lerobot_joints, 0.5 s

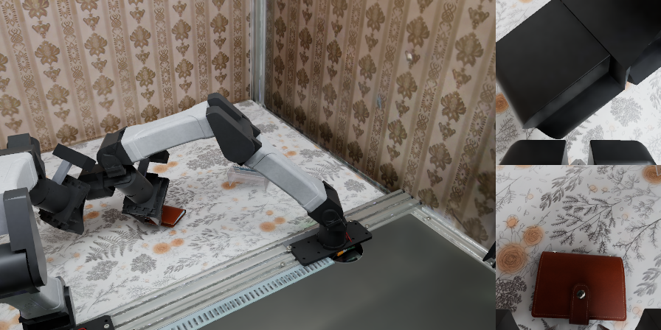R joints 63 138 119 -83 33 109, 243 52 30, 40 -40 -82, -67 -74 3, 41. L joints -9 57 43 -51 31 47, 191 217 109, 29 -57 -77, -89 -46 1, 0. Camera -630 252 762, 74 -39 -55, -47 -88 0
{"right_j1.pos": 63.3, "right_j2.pos": 138.0, "right_j3.pos": 118.5, "right_j4.pos": -82.9, "right_j5.pos": 33.0, "right_j6.pos": 109.1, "right_grip.pos": 55, "left_j1.pos": -8.6, "left_j2.pos": 57.0, "left_j3.pos": 43.1, "left_j4.pos": -50.7, "left_j5.pos": 31.1, "left_j6.pos": 46.5, "left_grip.pos": 0}

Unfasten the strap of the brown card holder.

{"right_j1.pos": 58.1, "right_j2.pos": 117.5, "right_j3.pos": 93.5, "right_j4.pos": -55.4, "right_j5.pos": 27.1, "right_j6.pos": 79.8, "right_grip.pos": 10, "left_j1.pos": -8.6, "left_j2.pos": 57.0, "left_j3.pos": 43.1, "left_j4.pos": -50.7, "left_j5.pos": 31.1, "left_j6.pos": 46.5, "left_grip.pos": 0}
